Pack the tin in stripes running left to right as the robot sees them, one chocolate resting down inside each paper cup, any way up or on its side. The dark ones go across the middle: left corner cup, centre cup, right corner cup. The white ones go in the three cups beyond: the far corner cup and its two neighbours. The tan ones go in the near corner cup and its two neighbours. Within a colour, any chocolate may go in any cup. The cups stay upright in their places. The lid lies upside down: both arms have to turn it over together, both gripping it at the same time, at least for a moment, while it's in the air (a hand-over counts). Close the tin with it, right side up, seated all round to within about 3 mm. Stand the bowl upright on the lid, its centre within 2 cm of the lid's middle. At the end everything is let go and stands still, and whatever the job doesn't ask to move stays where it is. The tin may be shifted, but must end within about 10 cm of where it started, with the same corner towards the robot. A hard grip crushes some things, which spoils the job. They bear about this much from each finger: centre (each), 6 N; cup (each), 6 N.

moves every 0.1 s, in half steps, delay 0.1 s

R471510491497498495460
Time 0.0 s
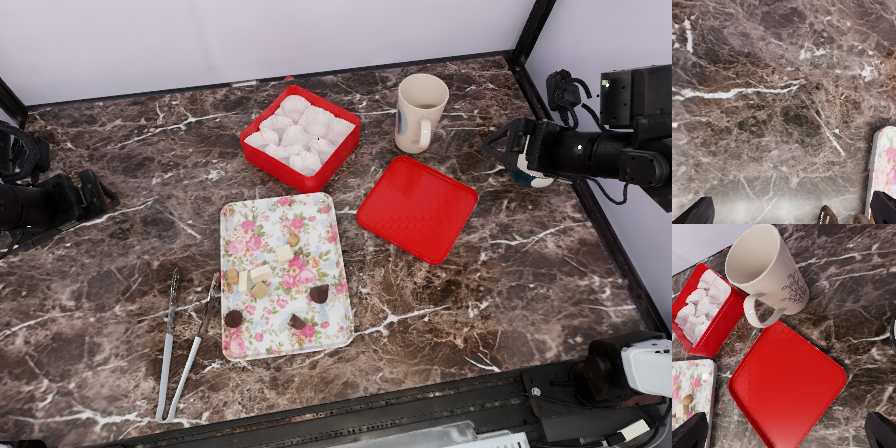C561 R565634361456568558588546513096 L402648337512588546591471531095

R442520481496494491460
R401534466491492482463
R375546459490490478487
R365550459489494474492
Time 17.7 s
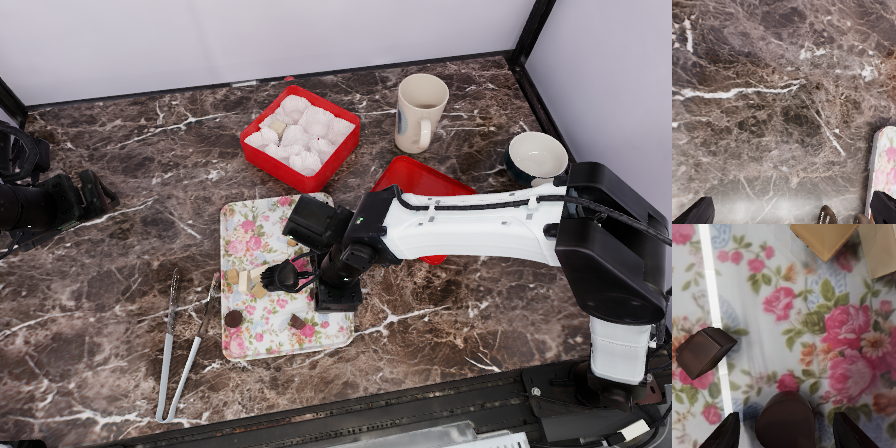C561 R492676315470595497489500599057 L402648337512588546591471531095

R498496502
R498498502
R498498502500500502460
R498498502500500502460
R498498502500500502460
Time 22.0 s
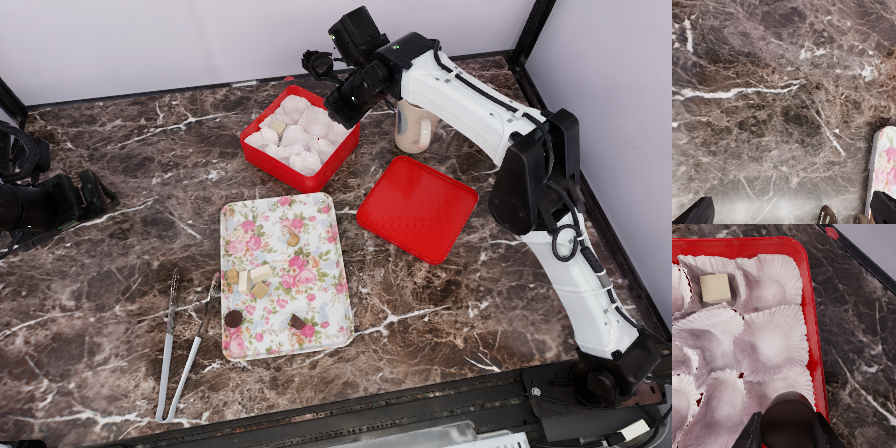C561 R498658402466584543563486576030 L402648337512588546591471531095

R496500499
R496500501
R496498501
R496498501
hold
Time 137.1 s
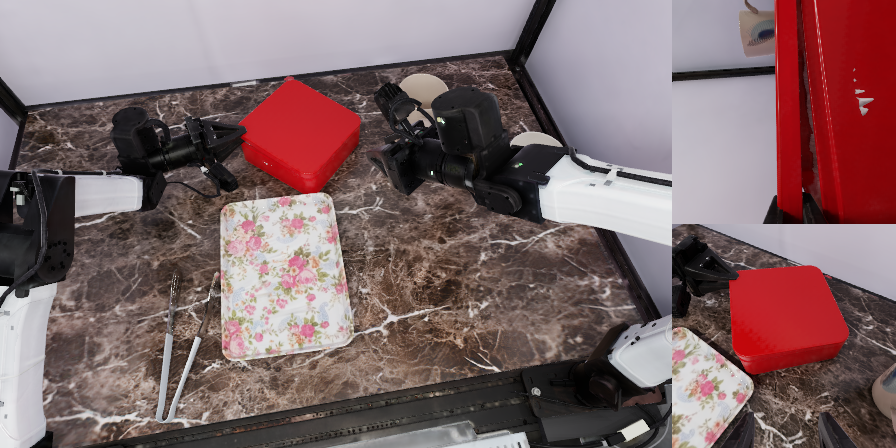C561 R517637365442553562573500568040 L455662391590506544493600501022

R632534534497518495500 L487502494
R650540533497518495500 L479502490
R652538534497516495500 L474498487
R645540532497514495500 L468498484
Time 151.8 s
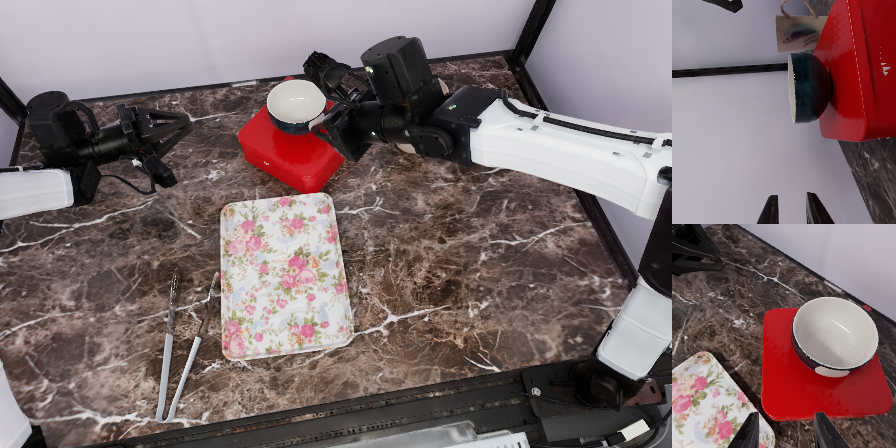C561 R492631370434557549558498581034 L435645381590506544493600500018

R500506500
R500504500
R498504500
hold
hold
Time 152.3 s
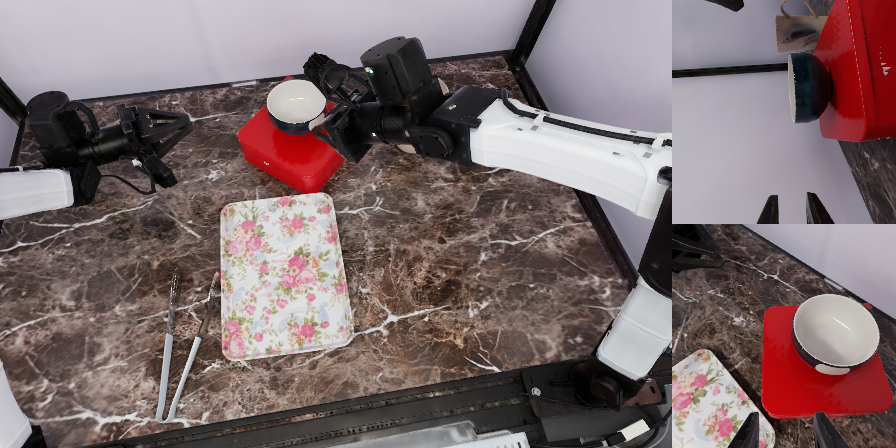C561 R492632370434558548558498581034 L435645381590506544493600500018

hold
hold
hold
hold
hold
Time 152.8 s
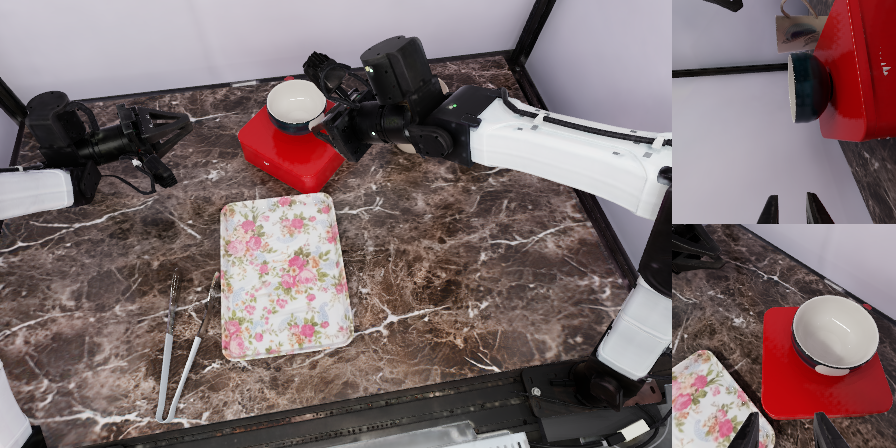C561 R492631370434558548558498581034 L435645381590506544493600500018

done
